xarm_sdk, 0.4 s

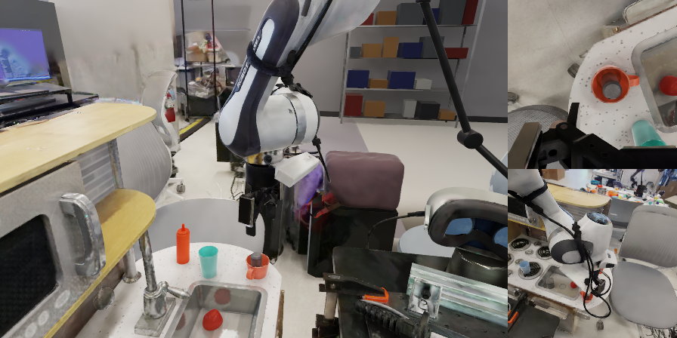R 510 -317 141, -1 0 -100, 35 94 0, 88. Camera 397 326 531, 19 -92 -35, -98 -20 0
arm.set_servo_cartesian([509.8, -317.5, 140.9, -179.9, -0.4, 159.8])
arm.set_gripper_position(849)

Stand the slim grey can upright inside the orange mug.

arm.set_servo_cartesian([510.3, -319.4, 139.4, -179.7, -0.1, 159.8])
arm.set_gripper_position(847)
